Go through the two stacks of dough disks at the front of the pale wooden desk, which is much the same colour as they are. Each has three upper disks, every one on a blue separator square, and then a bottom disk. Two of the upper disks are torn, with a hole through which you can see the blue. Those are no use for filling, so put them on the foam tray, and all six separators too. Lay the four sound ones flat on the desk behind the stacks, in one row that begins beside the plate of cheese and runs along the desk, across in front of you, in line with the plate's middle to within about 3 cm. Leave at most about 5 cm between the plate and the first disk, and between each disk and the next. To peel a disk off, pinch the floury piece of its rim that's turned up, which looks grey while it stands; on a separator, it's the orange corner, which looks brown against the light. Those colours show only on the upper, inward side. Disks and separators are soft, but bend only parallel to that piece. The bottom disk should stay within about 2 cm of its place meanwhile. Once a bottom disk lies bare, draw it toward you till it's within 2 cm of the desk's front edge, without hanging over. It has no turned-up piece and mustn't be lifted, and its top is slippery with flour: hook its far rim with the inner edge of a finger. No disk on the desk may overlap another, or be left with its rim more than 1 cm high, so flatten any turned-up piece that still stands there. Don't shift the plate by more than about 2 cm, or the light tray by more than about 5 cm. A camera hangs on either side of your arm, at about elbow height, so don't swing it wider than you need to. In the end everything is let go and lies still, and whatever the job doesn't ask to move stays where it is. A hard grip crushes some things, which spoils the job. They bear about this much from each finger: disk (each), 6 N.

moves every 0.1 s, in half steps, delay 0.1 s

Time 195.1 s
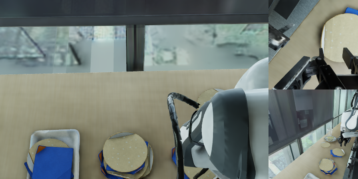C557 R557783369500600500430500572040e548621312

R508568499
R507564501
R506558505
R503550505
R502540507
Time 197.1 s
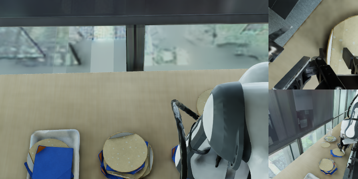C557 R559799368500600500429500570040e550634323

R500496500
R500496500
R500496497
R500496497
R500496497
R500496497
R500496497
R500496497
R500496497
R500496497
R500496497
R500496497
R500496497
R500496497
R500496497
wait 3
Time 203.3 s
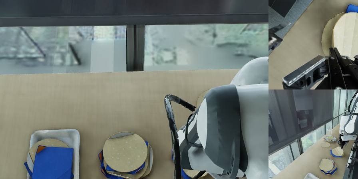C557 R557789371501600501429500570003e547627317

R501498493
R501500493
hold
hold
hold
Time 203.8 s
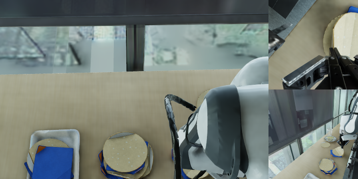C557 R557789370501600500429501571003e547626317

hold
hold
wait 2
R491484511
R484468520
R484468520
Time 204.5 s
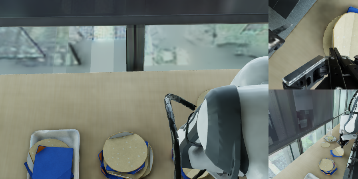C557 R556788371501600500429501571003e547625316

R488476516
R495488509
hold
R502504501
R502504501
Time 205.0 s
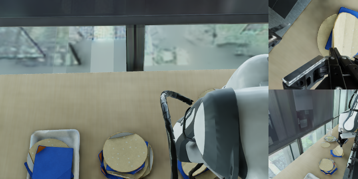C557 R554784373500600500429500570003e546623314

R500504503
R500504503
R500504503
R500504503
R500504503
R500504503
R502504501
R502504501
R502504501
R500504503
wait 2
R493484509
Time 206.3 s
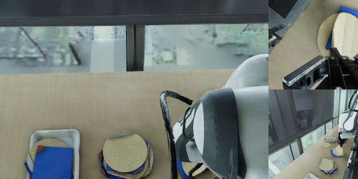C557 R555784373501600500429501571003e545623314

R483466518
R483466515
R487470510
R493476499
R499482494
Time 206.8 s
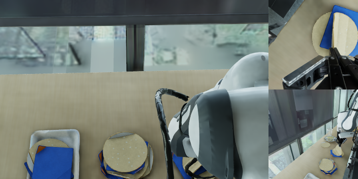C557 R552783376501600500429501571003e544623314

R501484493
R501484493
R499484494
R499486492
R499492492
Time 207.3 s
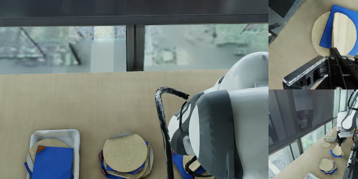C557 R552781376501600500429501571003e544622313

R499496492
R501500493
hold
hold
hold
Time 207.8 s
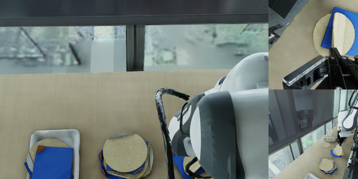C557 R552780375501600499429501571003e544621312

R502502504
R502502504
R502502504
R502502504
R501502506
R499502504
R499502504
R499502504
R499502504
R499502504
R499502504
R500502503
hold
R491486511
R484468520
R483470518
R487474507
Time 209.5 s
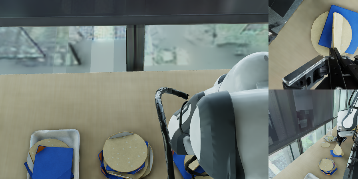C557 R552779377501600501429500571003e544620312

R492482497
R497488490
R499492489
R497492490
R498494493
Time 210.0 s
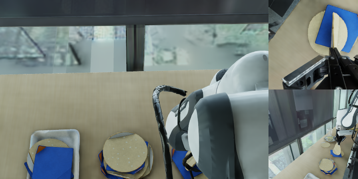C557 R551777378501600501429500571003e543619311

R498496496
hold
hold
hold
R492484507
R482468516
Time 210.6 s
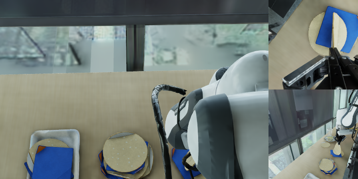C557 R550776378501600500429501571003e543619310

R485468516
R488476516
R495488509
R501498506
R502502504
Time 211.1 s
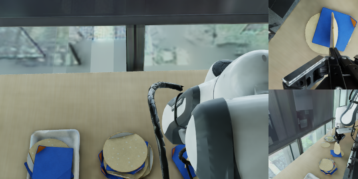C557 R548772379500600500429500571003e542617308

R502502504
R502502504
R500502503
R499502504
R500502503
R500504503
R500504503
R502504501
R500504500
R500504500
R500504500
R500504500
hold
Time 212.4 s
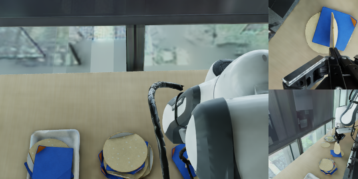C557 R548772379501600500429501571003e542617308

hold
hold
R491482511
R484466520
R483466518
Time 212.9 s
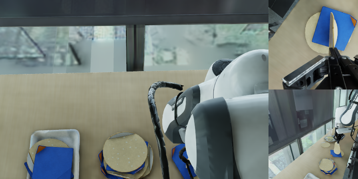C557 R548772380501600500429501571003e542617308

R487472510
R493478499
R498484493
R500486490
R499484492
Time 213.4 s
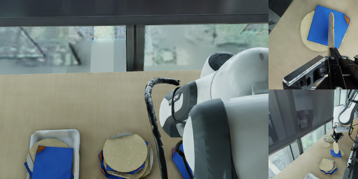C557 R546770383501600500429500571003e541617308

R499486492
R499488492
R499492492
R499498492
R499500494
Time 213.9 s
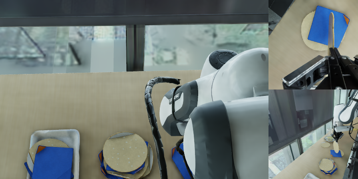C557 R546768383501600500429501571003e541616306

hold
hold
hold
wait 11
R493484512
R484468520
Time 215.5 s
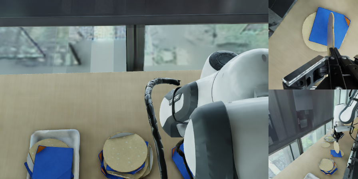C557 R546767382501600500429501571003e541615306

R485470519
R488476508
R496486499
R499494494
R501498493
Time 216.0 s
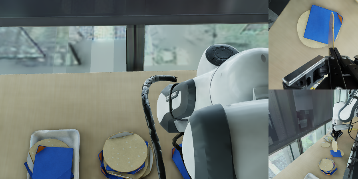C557 R544764385501600502429499570003e540614304

R501498493
R498498496
hold
hold
hold
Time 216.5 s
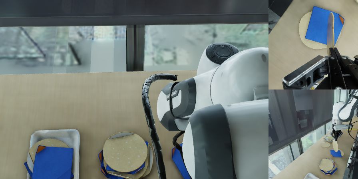C557 R544764384501600500429501571003e540614304

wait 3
R497500508
R493502512
R491502518
R489504520
R491508521
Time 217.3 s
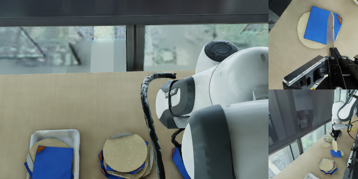C557 R543763386501600500429500571003e540614304

R490510523
R491514521
R495516516
R497518513
R500520510
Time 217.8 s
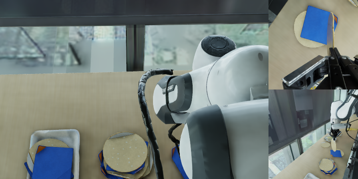C557 R541761388500600500429500571003e540614305

R499518507
R499518507
R499516507
R499516507
R499512507
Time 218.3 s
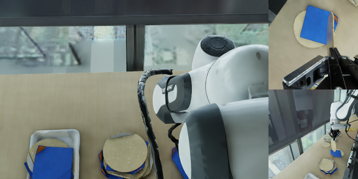C557 R541763388501600500429501571003e539615305

R499506504
hold
hold
hold
hold
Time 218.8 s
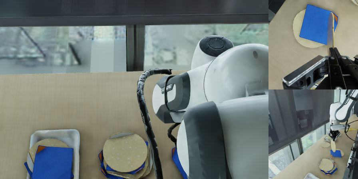C557 R541764389501600499429501570003e539616307

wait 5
R495498506
R493498512
R489500517
R489500520
R491504521
R491506521
R492510519
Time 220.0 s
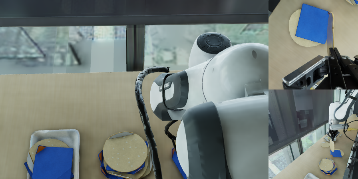C557 R539763392500600501429499571003e539616307

R494512513
R497512508
R499512502
R499510502
R500508500
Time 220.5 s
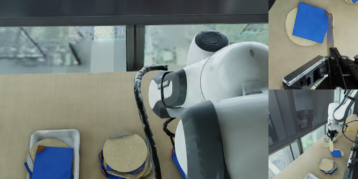C557 R539763394500600501429499571003e539617308

R499506502
hold
hold
hold
hold
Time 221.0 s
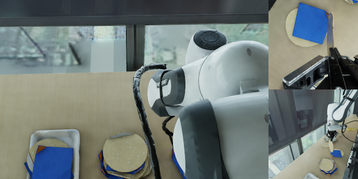C557 R538764394501600500429501570003e538618309

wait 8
R496500505
R491500511
R489500517
R488502521
R490504523
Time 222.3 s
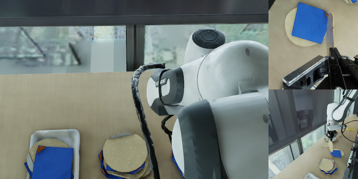C557 R538764395501600500429501570003e538619309

R490508523
R491510521
R493510518
R496508512
R498508509
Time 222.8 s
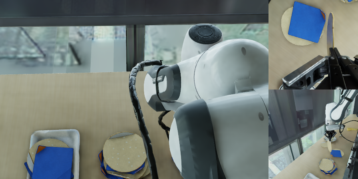C557 R536764397501600500429501570003e537620310

R498506506
R498506506
R498506506
R498506506
R499506504
R499504502
